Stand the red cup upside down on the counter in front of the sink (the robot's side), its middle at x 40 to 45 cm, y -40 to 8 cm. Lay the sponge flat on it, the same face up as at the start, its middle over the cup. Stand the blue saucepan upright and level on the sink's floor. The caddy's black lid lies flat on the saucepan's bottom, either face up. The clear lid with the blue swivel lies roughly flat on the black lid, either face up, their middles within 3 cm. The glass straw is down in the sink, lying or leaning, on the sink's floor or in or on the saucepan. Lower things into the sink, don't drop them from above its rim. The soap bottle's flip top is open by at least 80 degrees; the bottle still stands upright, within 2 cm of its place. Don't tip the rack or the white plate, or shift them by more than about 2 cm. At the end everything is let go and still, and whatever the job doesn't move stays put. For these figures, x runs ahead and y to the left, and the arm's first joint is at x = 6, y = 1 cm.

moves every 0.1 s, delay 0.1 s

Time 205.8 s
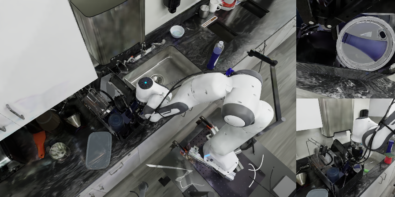C563 R492798380494600505441500420088e585667334

hold
hold
hold
hold
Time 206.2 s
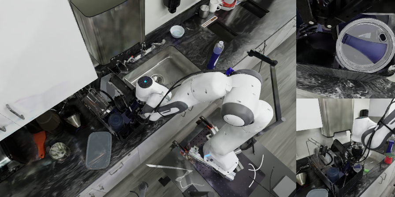C563 R492798381494600504441500419088e584667335

hold
hold
R500500499500500500460
R500500499500500500460
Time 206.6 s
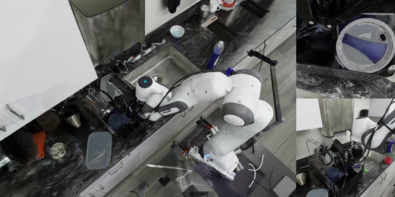C563 R492798381494600504441500419085e584667335

R501500499500500500460
R501500499500500500460
R501500499500500500460
R501500499500500500460
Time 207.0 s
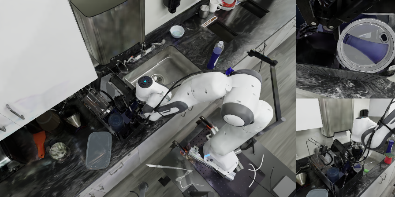C563 R492798381494600504441500419084e584667335

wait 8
R499494498
R496489496
R494475494
R491463492
R490447492
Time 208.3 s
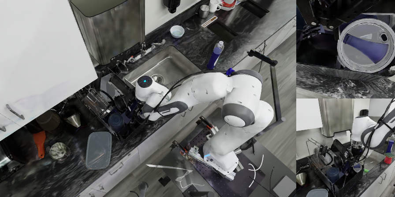C563 R491795379494600503441499419084e586666332

R489437492
R488427496
R487421499
R486420511501501501490
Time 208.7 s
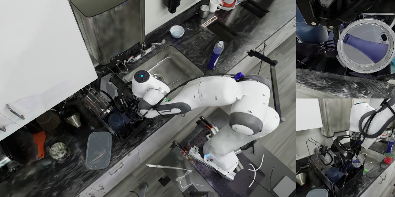C563 R489779377494600503441499419084e590665326

R485422522500502501490
R493440534496507501490
R501457544493512502490
R506474545492514502490
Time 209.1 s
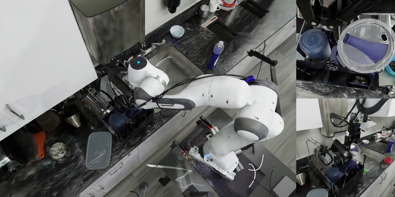C563 R487756382493600503437498422084e593664323

R510486547490516502490
R512493547489518502490
R509496539490515502490
R510497541490517502490
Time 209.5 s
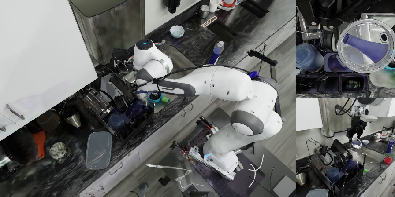C563 R492753394491599494427490433084e592665327

R512498543489519501490
R509498537491517501490
R511503540490519500490
R512508541490521500490
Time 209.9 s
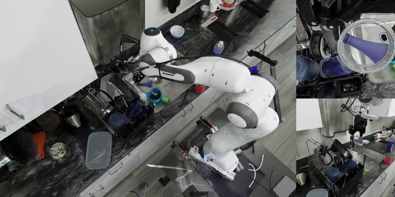C563 R496753403488599487419483444084e591665332

R509508535491518499490
R510515536491519499490
R510521536490520498490
R508522533491519498490
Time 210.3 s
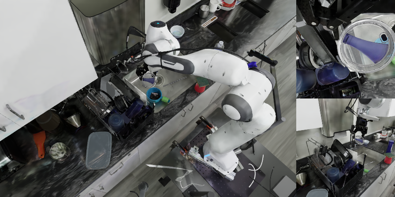C563 R501756412485597480411478460084e590666339

R508529532491518497490
R507534531491518496490
R507539530490519496490
R506543530491519496490
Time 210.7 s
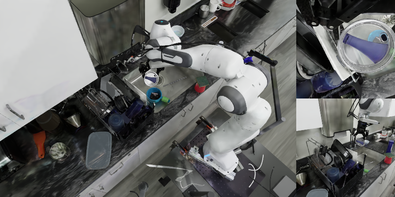C563 R504765418484595474406478476084e588669347

R505546531491519496490
R505548531492518496490
R501537526495515496490
R501537526495514496490
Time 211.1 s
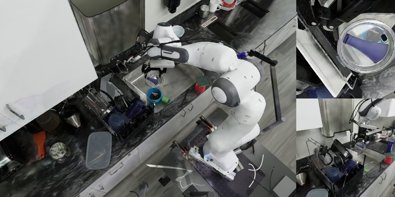C563 R507777423483593467403479489084e586672354

R502538527495515496490
R504542529494517495490
R503536526495514496490
R504539527495514496490
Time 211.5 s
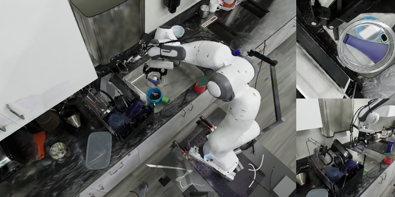C563 R509788427483591463402482502084e583676363

R504541527495515495490
R505546529494517495490
R503538525495514495490
R504540526495514495490
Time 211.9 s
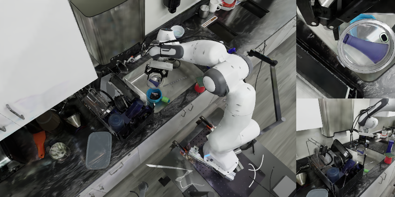C563 R511798432481589459402485514084e582681370

R504543527495515495490
R506547529494517494490
R505539525495514495490
R505542526495514495490
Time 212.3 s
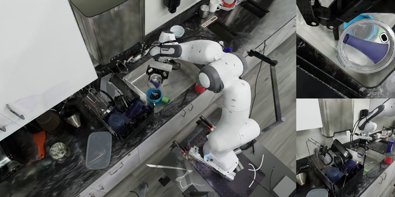C563 R513809436479587456404489525084e580688377

R505544526495514495490
R506549528494515494490
R505541524496513495490
R504545523496512495490
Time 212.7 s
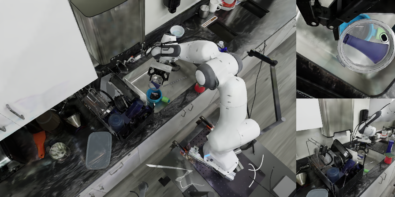C563 R515819440476585453406493535084e579695384

R504548521497511495490
R504549520497511495490
R503551517498509495490
R502550515499507495490
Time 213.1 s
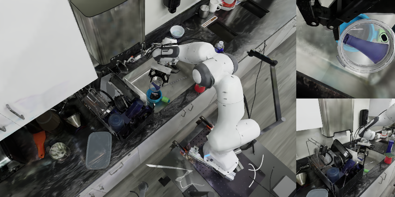C563 R516830442474583451409496541084e578703389

R501546514499506496490
R501540513500505496490
R501529512501504496490
R502525511501504496490
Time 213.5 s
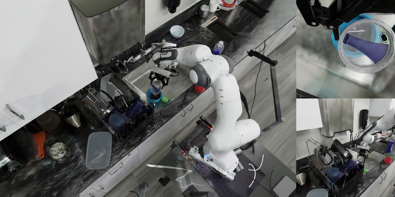C563 R515841443474583450410497543084e577710393

R502522510501504496490
R502521510501503496490
R502521509501503496490
R503522509501503496490
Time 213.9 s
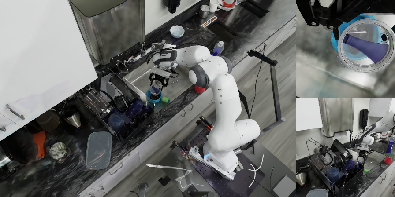C563 R515844444474583450410498543084e576713394

R503522509502503496490
R503522508502503496490
R503520508502503496490
R503517508501502496490
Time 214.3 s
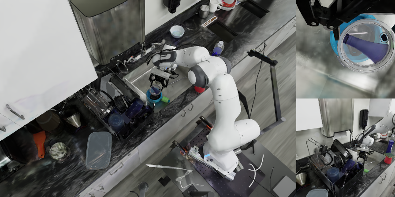C563 R515847444474583450410498544084e576715395

R502514508501502497490
R502512508501502497490
R503511507501502496490
R503510506501502496490
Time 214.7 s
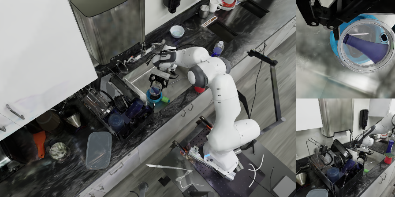C563 R515848444473583450410498544084e576716395

R503510506501502496490
R503510505501502496490
R503508504501502497490
R502505503
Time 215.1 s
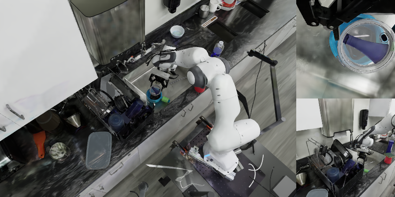C563 R516849445474583451411499545084e576717395

R501502502
hold
hold
R502499500
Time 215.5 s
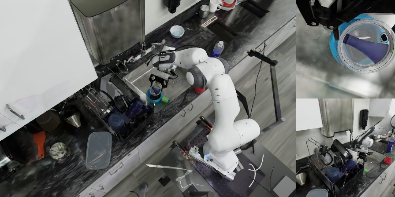C563 R516850446474584452411500546084e575718396

R502499499
R501499499
R501499499
R501499499
R501499499
R500499499
R500499499
R500499499
R500499499
R500499499
R500499499
R500499499
R497506497
R493513496
R493513496
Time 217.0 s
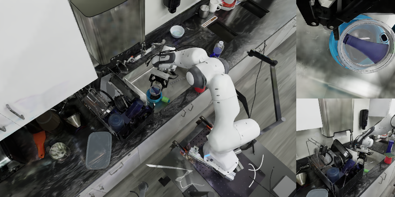C563 R516851446475584452411500546084e575718396

R493517497
R495519499
R496516501
R496516502
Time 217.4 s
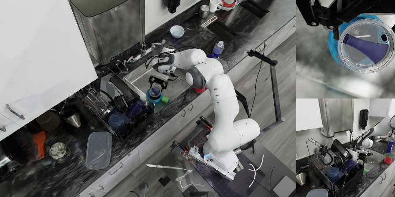C563 R515854444476584452411501546084e574720396

R495515503
R495514504
R494515504
R494515504
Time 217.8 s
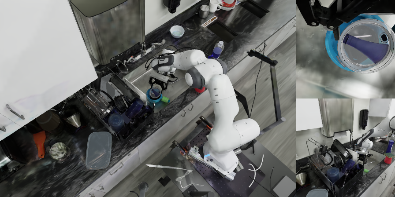C563 R516857444476584452411501546084e574721396

R494516504
R494513504
R494511505
R494508505
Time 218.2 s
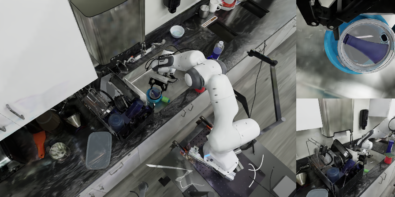C563 R516860444476584452411501546084e573723397

R494506505
R495505504
R495505503
R496505502
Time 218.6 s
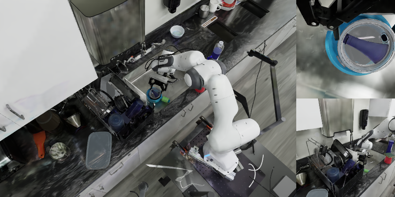C563 R515860445475584452411501546084e573724397

R497504501
R498503501
hold
hold
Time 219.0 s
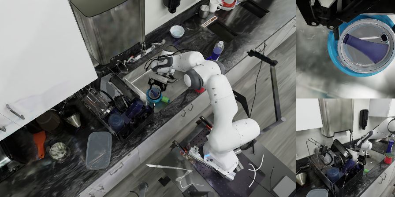C563 R514862445475584452411500546084e573726397

R501498500
R501498499
R501498498
R501498498
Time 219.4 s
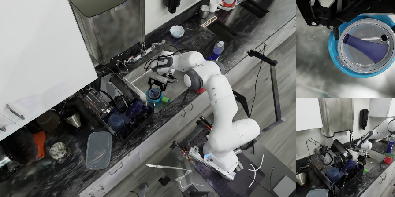C563 R514862446475584452411500546084e573726398

R501498498
R501498498
R501498498
R501498498
R501498498
R501498498
R501498499
R501498499
R501498499
R501498499
R501498499
R501498500500500500514
R501498499500500500505
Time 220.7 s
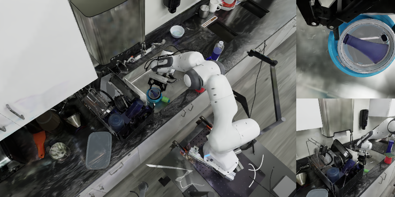C563 R514861445475584452411500546084e573726398

R501499500500500500505
hold
R503497503
R505494507
